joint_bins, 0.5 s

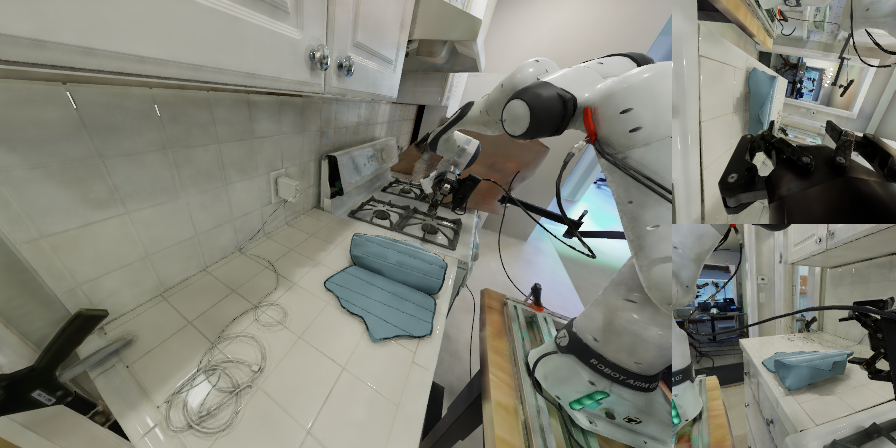R joints -25 40 -37 -95 48 51 -82, 371 -239 176, -2 97 -23, -18 22 96, 88. Camera 361 480 455, 39 -77 -51, -87 -49 7

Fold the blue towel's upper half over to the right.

126 128 130 129 127 128 128 254
